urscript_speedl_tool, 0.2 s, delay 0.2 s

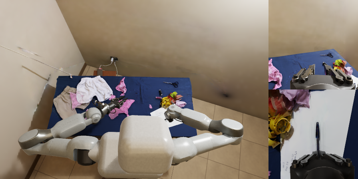R 313 1334 234, 6 100 3, 48 0 -88, 6. L -48 1089 348, 69 42 59, 73 -38 -57, 27. Camera 1356, 2 93 36, 100 -2 0

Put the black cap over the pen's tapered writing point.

speedl(in_tool([0.002, 0.001, 0.018, 0.00, 0.00, 0.00]), a=5) # right
rq_move(255) # right
speedl(in_tool([0.000, 0.000, 0.000, 0.00, 0.00, 0.00]), a=5) # left
rq_move(176) # left
